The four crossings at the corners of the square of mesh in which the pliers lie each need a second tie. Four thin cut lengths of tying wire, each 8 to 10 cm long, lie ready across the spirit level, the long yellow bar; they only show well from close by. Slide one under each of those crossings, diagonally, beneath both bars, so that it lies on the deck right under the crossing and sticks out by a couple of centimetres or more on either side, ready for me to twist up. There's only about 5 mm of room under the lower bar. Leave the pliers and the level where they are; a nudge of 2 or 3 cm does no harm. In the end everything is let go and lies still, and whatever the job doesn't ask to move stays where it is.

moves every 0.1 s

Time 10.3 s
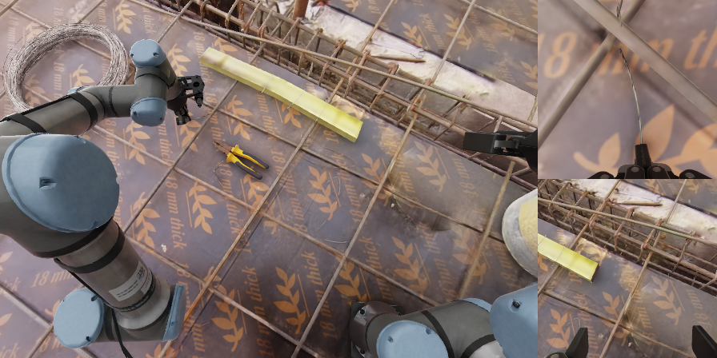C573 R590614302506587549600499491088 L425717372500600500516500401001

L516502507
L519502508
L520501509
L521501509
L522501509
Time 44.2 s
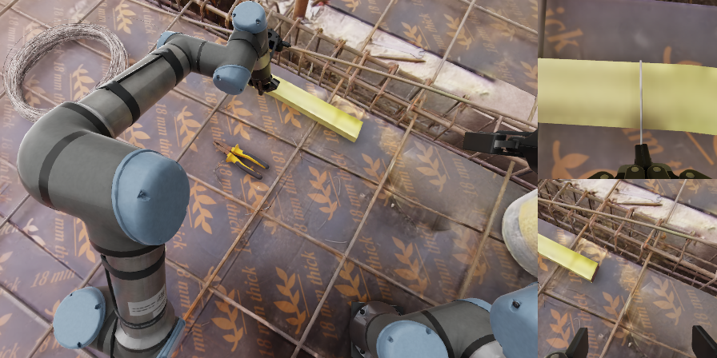C573 R590614302506587549600499491088 L488702388503600506590500457001

L488463486498477500499
L489468487498480500499
L491477490499485500499
L494486494499491500499
L496493497500496500499
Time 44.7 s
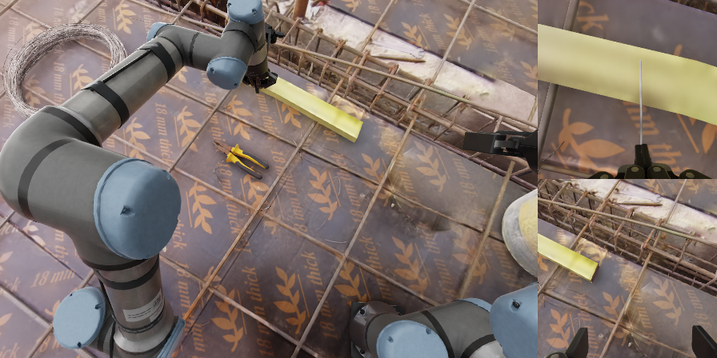C573 R590614302506587549600499491088 L486695385502600505596499474001

L498496499
L498497500
L499498501
hold
hold
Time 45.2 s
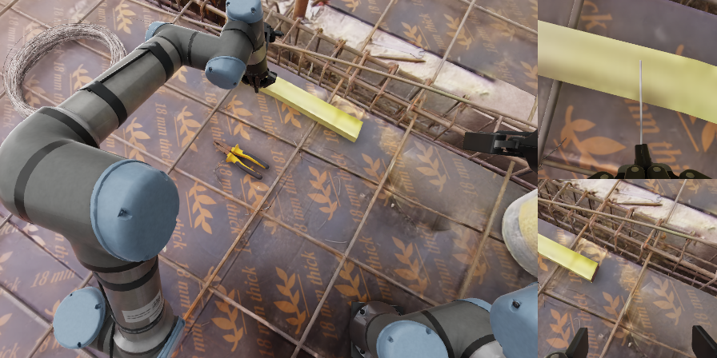C573 R590614302506587549600499491088 L486694384502600505597499475001

hold
L497500499
L488498494500498500499
L474497485499495500499
L458496474499492500499
L441496461499490500499
L428497448498487500499
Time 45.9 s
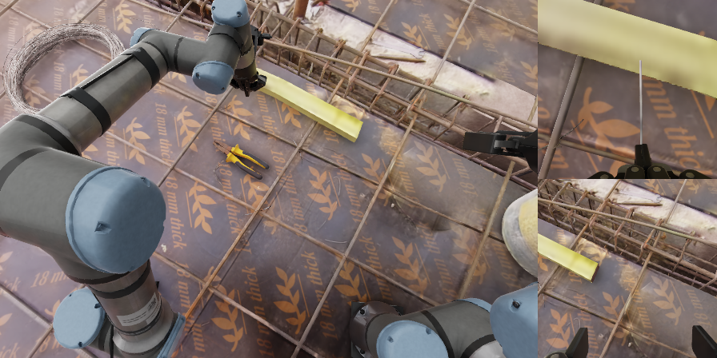C573 R590614302506587549600499491088 L476693379502600505598499480001

L418499434498485500499
L411503420498483500499
L409508407498482500499
L431508424498486500499
L434513416498485500499
